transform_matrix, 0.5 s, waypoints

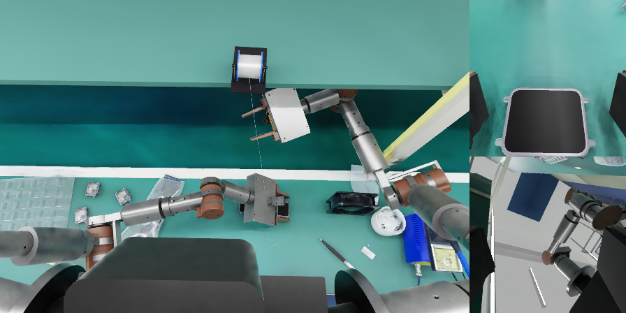R 434 -76 244, -35 93 -12, -82 -36 -45, 59. L 261 -192 30, -6 -79 -61, -100 6 1, 68. Camera 32 -39 953, 40 1 -92, 2 -100 0
right matrix: 0.459 -0.819 -0.346 0.434 0.053 -0.363 0.930 -0.076 -0.887 -0.445 -0.123 0.244; gripper: 0.059
left matrix: -0.027 -0.998 -0.056 0.261 -0.613 0.061 -0.788 -0.192 0.790 0.013 -0.613 0.030; gripper: 0.068

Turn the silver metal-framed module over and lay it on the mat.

left matrix: -0.031 -0.998 -0.056 0.269 -0.594 0.063 -0.802 -0.086 0.804 0.008 -0.595 0.108; gripper: 0.067
